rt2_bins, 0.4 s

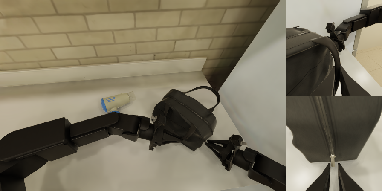R 502 -372 37, 66 62 -42, 68 -73 0, 13. L 494 -221 131, -25 -96 -16, -97 25 1, 8. Base. Camera 340 -91 569, 63 -4 -78, -5 -100 0

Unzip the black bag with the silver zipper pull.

0 129 132 127 129 128 130 255 127 128 128 128 128 127 255 128 128 128
